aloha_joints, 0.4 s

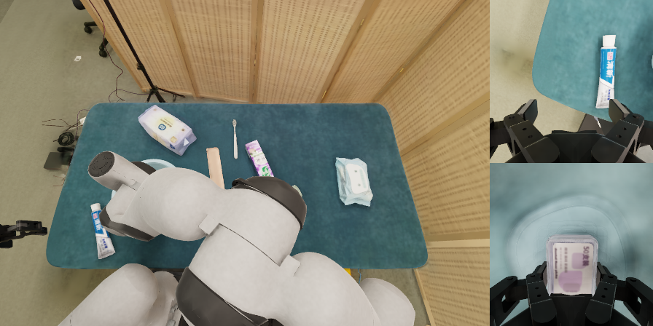R joints 52 42 9 -98 -9 139 144, 328 332 33, 0 0 -100, -84 55 0, 54. L joints 52 -24 15 -158 9 135 -11, 152 586 204, 0 0 -100, 42 -91 0, 85. Camera 152 -23 857, 37 2 -93, 6 -100 0
[0.901, -0.419, 0.263, -2.762, 0.150, 2.351, -0.187, 1.00, 0.916, 0.735, 0.160, -1.716, -0.166, 2.435, 2.521, 0.64]

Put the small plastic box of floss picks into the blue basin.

[0.901, -0.419, 0.263, -2.762, 0.150, 2.351, -0.187, 1.00, 0.921, 0.758, 0.154, -1.708, -0.164, 2.453, 2.521, 0.16]
